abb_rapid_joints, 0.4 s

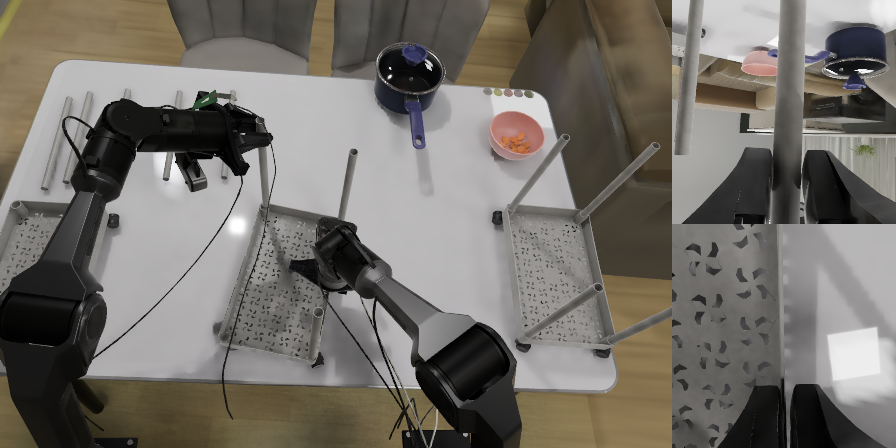R joints 36 116 -87 -7 55 54, 341 -45 59, 12 -1 -99, -14 -99 0, 2. L joints -6 119 -113 -55 62 -114, 495 96 295, 44 -75 -49, 86 51 0, 13. Camera -3 -2 919, 48 -4 -88, 5 -100 8
T_ROB_R: MoveAbsJ [36.3,116.1,-87.4,-7.0,55.1,53.7], vmax, fine, tool0;
T_ROB_R: g_MoveTo 2.5;
T_ROB_L: MoveAbsJ [-5.9,119.1,-113.2,-54.9,62.3,-114.3], vmax, fine, tool0;
T_ROB_L: g_MoveTo 13.0;

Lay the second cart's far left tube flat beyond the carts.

T_ROB_R: MoveAbsJ [36.2,116.6,-87.3,-7.0,56.1,53.7], vmax, fine, tool0;
T_ROB_R: g_MoveTo 0.0;
T_ROB_L: MoveAbsJ [-5.7,118.9,-113.5,-54.5,62.4,-114.0], vmax, fine, tool0;
T_ROB_L: g_MoveTo 0.0;
